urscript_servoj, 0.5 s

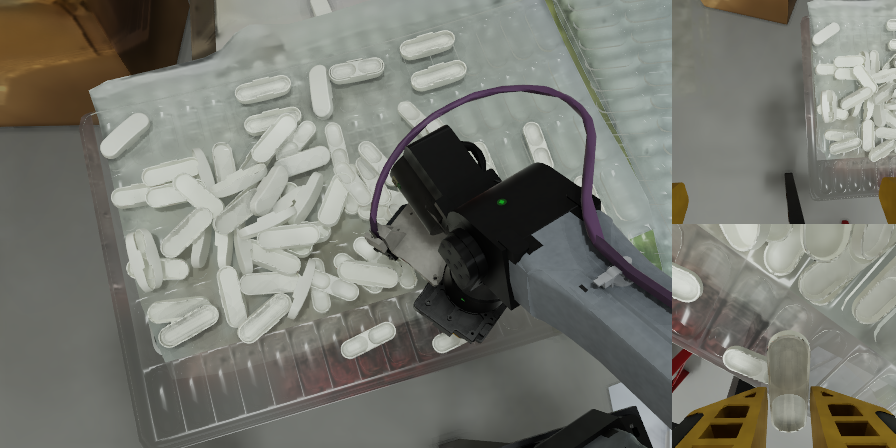R joints 15 77 45 -60 2 -21, 185 -167 138, -3 -5 -100, 59 -81 2, 18. L joints 12 76 97 -84 7 12, 271 246 385, 46 -2 -89, -3 -100 1, 93. Camera 104 -12 783, 29 -8 -96, -27 -96 0
servoj([0.2685, 1.3450, 0.7794, -1.0439, 0.0426, -0.3615]) # right
rq_move(206) # right
servoj([0.2042, 1.3305, 1.6934, -1.4668, 0.1146, 0.2011]) # left
rq_move(0) # left

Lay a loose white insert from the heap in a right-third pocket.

servoj([-0.0323, 1.2968, 0.7452, -1.0538, 0.0979, -0.3432]) # right
rq_move(216) # right
